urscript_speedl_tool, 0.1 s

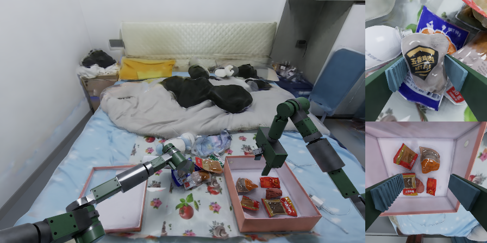R 338 594 489, -1 100 1, -2 -1 100, 75. L -1 749 592, 19 91 38, 89 0 -45, 56. Base. Camera 786, 0 59 81, 100 0 0

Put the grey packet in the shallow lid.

speedl(in_tool([0.000, 0.000, 0.000, 0.00, 0.00, 0.00]), a=5) # right
rq_move(34) # right
speedl(in_tool([0.010, 0.012, -0.149, -0.02, -0.02, 0.01]), a=5) # left
rq_move(102) # left
set_base([0.000, 0.000, 0.00])
